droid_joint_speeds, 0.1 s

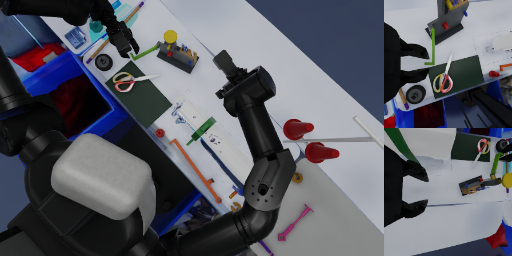R joints 76 -165 -64 -80 -67 45 33, 526 -10 170, 8 24 -97, 99 -9 6, 61. L joints 48 113 10 -98 21 -9 -45, 352 391 96, -7 -24 -97, -95 30 -1, 30. Camera 263 -78 1104, 5 5 -100, 71 -70 0

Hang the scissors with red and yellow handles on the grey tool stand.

[0.00, 0.00, 0.00, 0.00, 0.00, 0.00, 0.00, 0.33, -0.47, -0.15, -0.18, -0.12, -0.02, 0.04, -0.31, 0.66]
